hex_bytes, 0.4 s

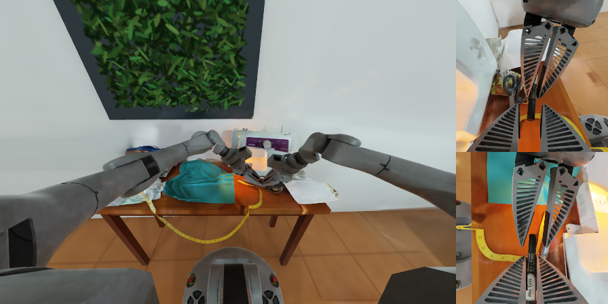R 203 486 514, -35 86 38, 15 -34 93, 14. L 160 486 528, 72 69 -7, -16 7 -98, 35. Base. Camera 593, 0 50 86, 100 0 0

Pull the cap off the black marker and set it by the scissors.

8048017FE800800800FFF7F78248757F1800800B24800800800
